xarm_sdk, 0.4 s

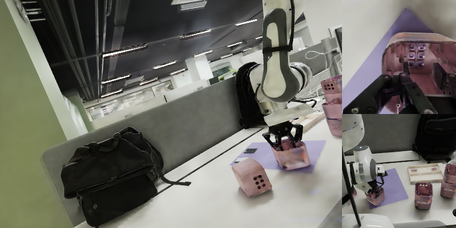R 405 53 57, -1 -1 -100, 54 84 -1, 35. Camera -83 600 399, 95 -30 -7, -31 -88 -36
arm.set_servo_cartesian([405.0, 53.4, 56.7, -179.4, -0.1, 147.1])
arm.set_gripper_position(356)

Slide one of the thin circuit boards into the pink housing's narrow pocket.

arm.set_servo_cartesian([405.9, 53.2, 114.3, -179.4, -0.2, 147.6])
